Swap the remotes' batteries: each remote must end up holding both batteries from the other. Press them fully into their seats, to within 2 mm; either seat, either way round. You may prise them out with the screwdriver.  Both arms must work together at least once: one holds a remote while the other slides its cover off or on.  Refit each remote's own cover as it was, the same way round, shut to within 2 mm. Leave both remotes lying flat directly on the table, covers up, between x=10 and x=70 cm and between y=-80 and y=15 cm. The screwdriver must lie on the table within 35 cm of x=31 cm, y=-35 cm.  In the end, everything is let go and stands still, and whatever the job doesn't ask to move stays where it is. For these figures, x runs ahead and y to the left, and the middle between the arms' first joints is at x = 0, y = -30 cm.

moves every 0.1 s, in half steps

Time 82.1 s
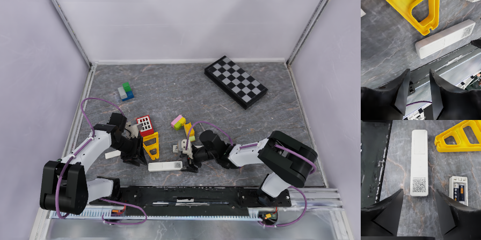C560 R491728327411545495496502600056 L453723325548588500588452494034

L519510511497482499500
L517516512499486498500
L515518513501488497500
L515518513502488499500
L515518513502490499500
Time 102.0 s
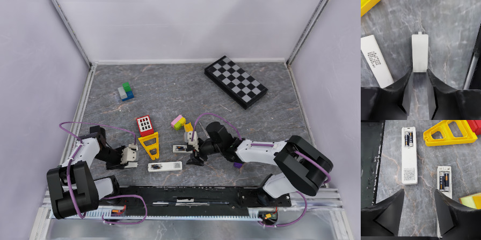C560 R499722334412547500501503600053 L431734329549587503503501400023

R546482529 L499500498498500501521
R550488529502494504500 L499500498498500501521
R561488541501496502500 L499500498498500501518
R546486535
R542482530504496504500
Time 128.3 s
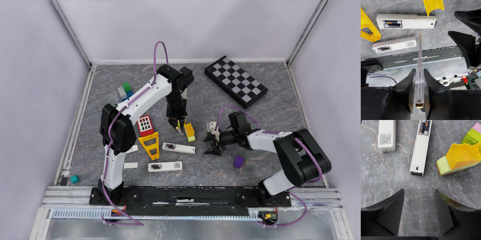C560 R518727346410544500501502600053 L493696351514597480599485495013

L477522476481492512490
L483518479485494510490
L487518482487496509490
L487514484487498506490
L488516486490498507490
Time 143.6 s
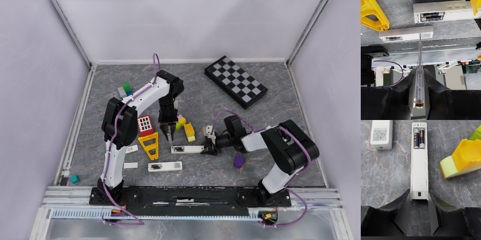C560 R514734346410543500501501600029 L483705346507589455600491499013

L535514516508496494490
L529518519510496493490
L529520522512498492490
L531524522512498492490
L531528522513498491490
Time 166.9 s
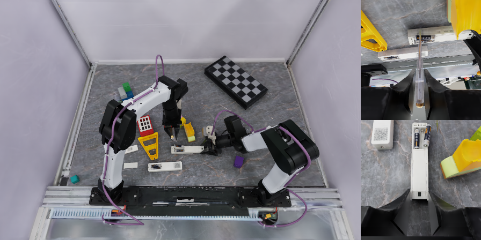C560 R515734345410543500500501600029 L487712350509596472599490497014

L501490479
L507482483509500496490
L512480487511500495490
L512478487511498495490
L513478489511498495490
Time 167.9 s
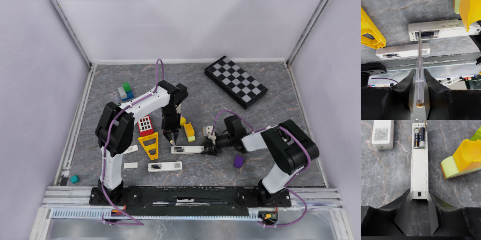C560 R514734345410543499500501600029 L486713345508596472600491497013

L508482494505498497490
L508484494505498497490
L508482494505498497490
L506484495
L504488496
L500494500
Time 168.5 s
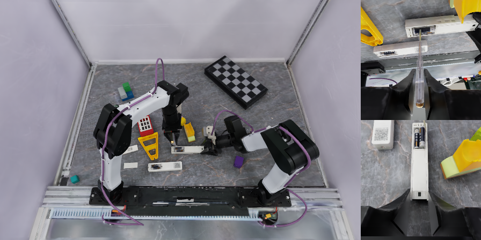C560 R514734345410543499500501600029 L487710343510596474599489497013

hold
L498504501
L498504501
L498504501
hold
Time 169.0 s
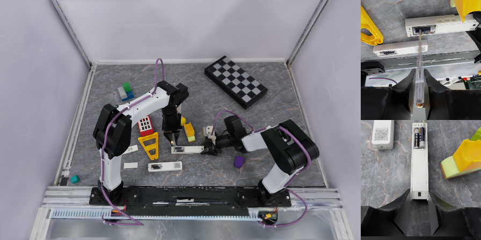C560 R514734345410543499500501600029 L487710343510596474599490498013

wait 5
L501490502
L501480502
L501480502
L501480502
L509482487499502498490
L518484469
L523484453499504498490
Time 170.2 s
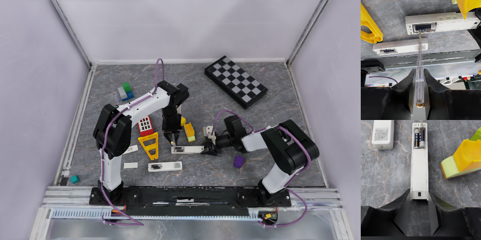C560 R514734345410543499500501600029 L487710342509596473600490498013

L527486437
L522488454
L515490477
L510506497
L507522501
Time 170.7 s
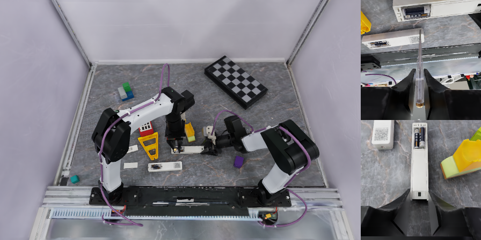C560 R514734345410543499500501600029 L490709334508596472599490495013

L504530504499498498508
L504532509
L508522516
L505520520
L504518516
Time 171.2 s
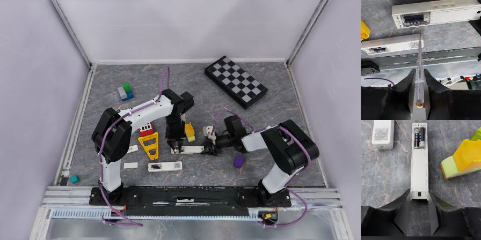C560 R514734345410543499500501600029 L490712335509596473599489495014

L502516513
L504512509509500500500
L504508509520500499500
L504506507530498498500
L501498511538496499500
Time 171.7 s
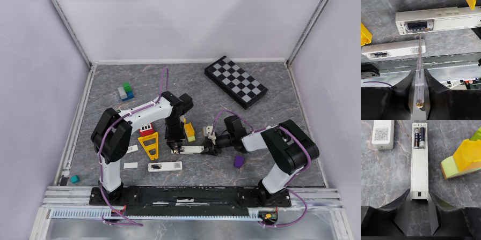C560 R514734345410543499500501600029 L490715335509597478599490497014

L504488513546496497500
L508488521548496498500
L504496522547494499500
L505498524547492501500
L504498527547492501500
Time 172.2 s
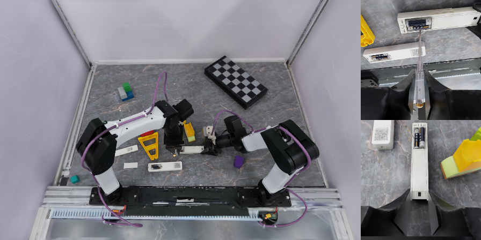C560 R514734345410543499500501600029 L489714334510599499599490495014

L506496526549492500500
L507496528539492498500
L507496528529494499500
L508496530520494499500
L506498526513496500500
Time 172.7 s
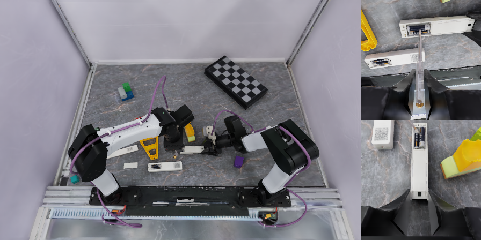C560 R514734345410543499500501600029 L490714334511598514599490495014

L505500520512496501490
L504500518510498502490
L504500516509498500490
L503498510
L503500505
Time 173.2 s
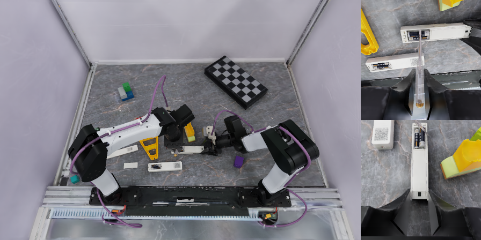C560 R514734345410543499500501600029 L490714337510598518599490496013

hold
hold
L500488496494500501490
L497474495489500501490
L497462495485502501490
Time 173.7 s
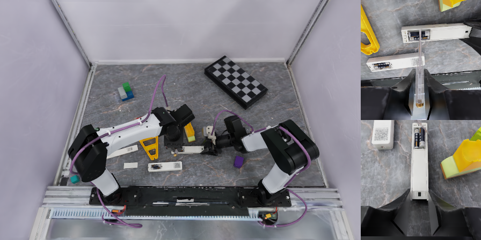C560 R514734345410543499500501600029 L490712337510598518600491496013

L500452496479502499490
L499466494482502500490
L493486490483502502490
L490504498475504504490
L490506512465504502490
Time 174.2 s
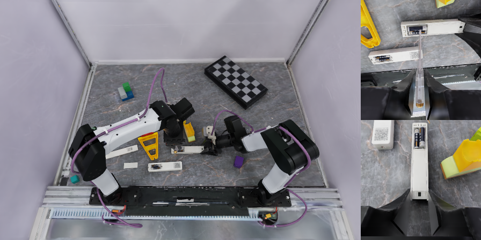C560 R514734345410543499500501600029 L490707338510599513599490498013

L495504516470504502490
L496502515469504500490
L496498506470508497490
L500496504467508496490
L499498503473506495490
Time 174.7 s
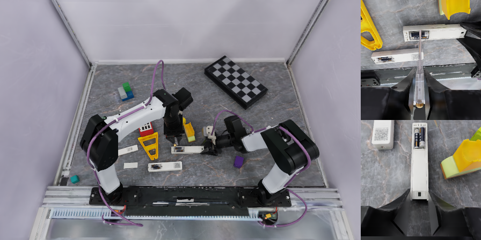C560 R514734345410543499500501600029 L489708343509600500600491500013

L496498502474504497490
L496496497474506497490
L499494503473504495490
L497496508473504495490
L496498502474504497490
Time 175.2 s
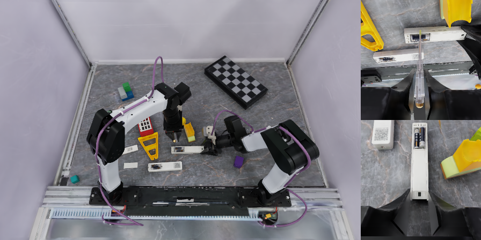C560 R514734345410543499500501600029 L489709346509599491600491501013

L498496496479504497490
L501494488483504497490
L500492487487504496490
L501492488487502496490
L502492490488502495490
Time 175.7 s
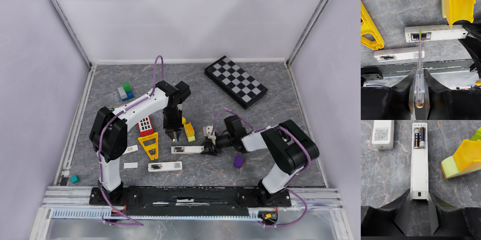C560 R514734345410543499500501600029 L489709346509599487600491500013

L501494493489502496490
L500498496493502499490
hold
hold
hold
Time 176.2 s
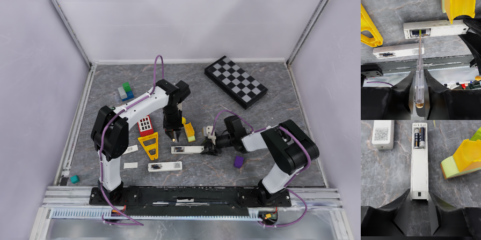C560 R514734345410543499500501600029 L489708346510598482599490499013

hold
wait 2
L500500500487502497490
L499500498473504495490
L497502495461506493490
L492504488454508494490
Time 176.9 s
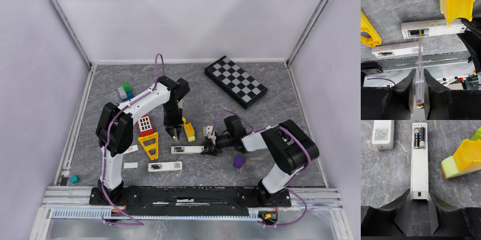C560 R514734345410543499500501600029 L489708348512595473599487500013

L491502478450510494490
L494496474449510492490
L496498473456508493490
L494500474464504495490
L495502476471502496490
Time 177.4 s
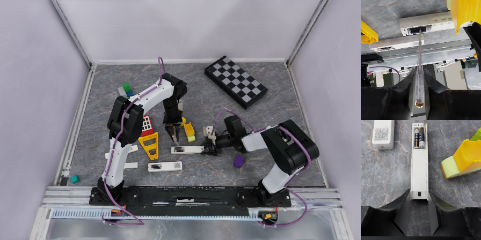C560 R514734345410543499499501600029 L488711347513586451599484499013

L496498479479502497490
L496496479482502500490
L496496479485500501490
L499492485489500501490
L500492487492500502490
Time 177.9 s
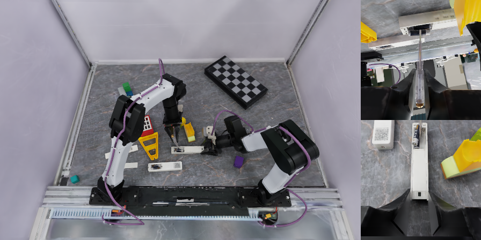C560 R514734345410543499499501600029 L488711346514583446599483499013

L498492487494500501490
L499494489494500501490
L498498492
L499500494
L498500496
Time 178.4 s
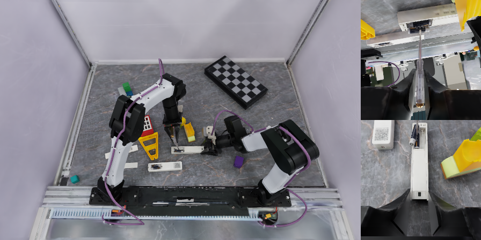C560 R514734345410543499500501600029 L488710345514582445599483500013

L498502496
L496502497
L496502497
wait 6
L499490498503500501490
L500478500507500501490
L501468493518500500490
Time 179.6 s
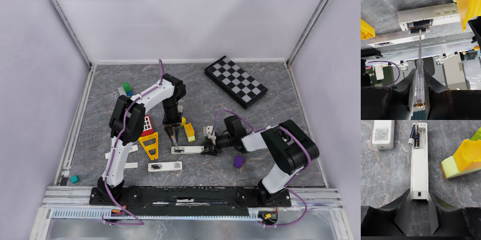C560 R515734345410543499500501600029 L488711345514582444599483500013

L503456487527498500490
L503458487527500500490
L507462501528500497490
L509476513525498496490
L504492518520498499490
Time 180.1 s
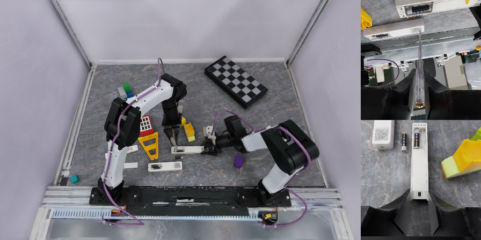C560 R515734345410543499500501600029 L488706341513584447599484499013

L506496508518498500490
L506494495517498498490
L509492482517500498490
L511488477516500496490
L513488489515500495490
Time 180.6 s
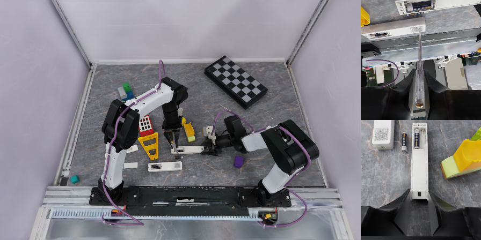C560 R515734345410543499500501600029 L488706337512585449599485498013

L509490500513498496490
L507492510513498496490
L507492510512498496490
L505500511512498496490
L505508511512498496490
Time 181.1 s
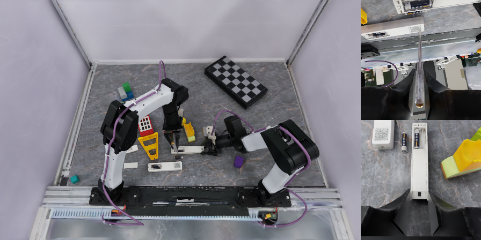C560 R515734345410543499500501600029 L488706337512586450599485498013

L504514509509500496490
L504510507509500496490
L504510509509500496490
L504512509510500497490
L504512509508500498490
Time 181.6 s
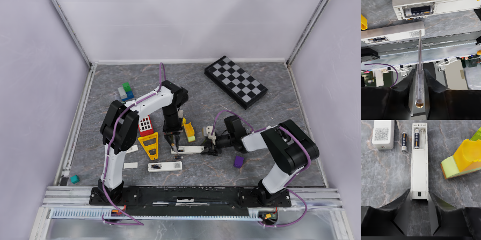C560 R515734345410543499500501600029 L488709337513586451599485499013

L504512509508500498490
L504508509507500496490
L504506507508500498490
L504504507506500499490
L504502507506500499490
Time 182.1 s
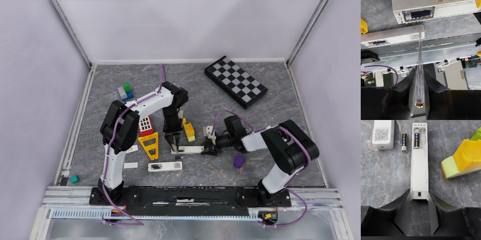C560 R515734345410543499500501600029 L488711337513587452599484499013

L504500507506500499490
L504500507506500499490
L503500505
L502498504
hold
